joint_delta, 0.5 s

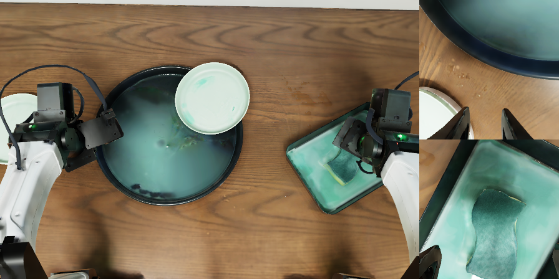R joints -8 82 53 -38 9 23, 317 -319 114, 36 -21 -91, -50 -86 0, 84. L joints 5 84 54 -41 -3 69, 312 292 102, 32 10 -94, -83 -45 -33, 25. Camera 29 16 901, 35 0 -94, 2 -100 1

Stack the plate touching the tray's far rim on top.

R500500500500500500501 L349500510499463369500
